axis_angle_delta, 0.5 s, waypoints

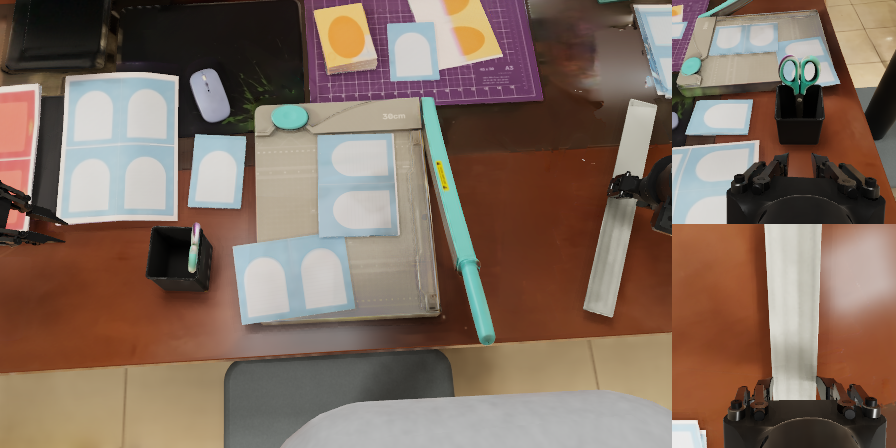R 469 -516 54, 24 -10 -97, 38 93 0, 50. L 408 408 200, -6 -64 -76, -100 10 0, 27. Camera 111 10 1088, 31 -2 -95, -5 -100 0

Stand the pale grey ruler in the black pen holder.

right position: -2.6 13.0 13.5; rotation: 0.85 0.39 -0.34 17.9; gripper: 0.8
left position: 0.0 0.0 0.0; gripper: 2.7
